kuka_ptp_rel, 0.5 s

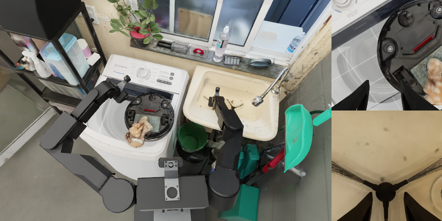R joints -64 23 88 -26 -94 -13 42, 649 -356 -180, 38 -7 -92, -20 -98 0, 41. L joints 97 -52 -86 90 92 -11 -71, 517 230 184, 35 -32 -88, -76 -65 -7, 40. Camera -96 20 1117, 48 -1 -88, -4 -100 -1

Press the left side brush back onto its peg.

R: PTP_REL {A1 -2.36, A2 3.95, A3 0.13, A4 -9.54, A5 0.46, A6 -5.88, A7 1.95}
R: GRIP(41.3)
L: GRIP(41.2)
